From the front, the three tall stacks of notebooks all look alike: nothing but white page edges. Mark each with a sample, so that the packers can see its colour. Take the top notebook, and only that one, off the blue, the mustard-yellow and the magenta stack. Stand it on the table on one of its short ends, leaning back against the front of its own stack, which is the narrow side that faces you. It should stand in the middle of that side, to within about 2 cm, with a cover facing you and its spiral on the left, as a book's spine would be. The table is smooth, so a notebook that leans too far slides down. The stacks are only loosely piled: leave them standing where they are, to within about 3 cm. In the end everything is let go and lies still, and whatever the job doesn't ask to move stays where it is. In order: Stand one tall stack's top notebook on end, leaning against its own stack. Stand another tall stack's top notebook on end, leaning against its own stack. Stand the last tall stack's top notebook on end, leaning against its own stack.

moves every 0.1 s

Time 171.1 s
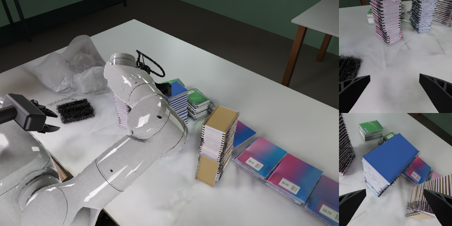C541 R487673475540577549591470473089e490609372 L374719491575558531538500408090e326703395

R502500525503518509500
R501499526503517508500
R501499524503516508500
R500499516502510505500
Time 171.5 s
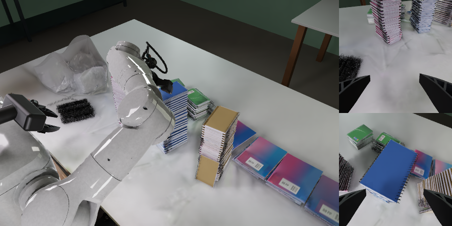C541 R488673484542580542585481451089e483612383 L374719491575558531538500408090e326703395

R500499513502508504500
R500499513502509504500e494516516
R500500513502509504500e495518516
R498501512502507505500
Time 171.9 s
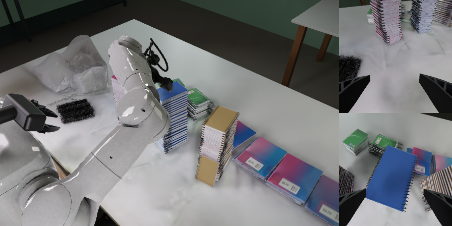C541 R489673489543581539580487441089e481616388 L374719491575558531538500408090e326703395

R498500507501504503500
R499500506501504502500
R499500507501505502500
R499500508501505502500e494511510
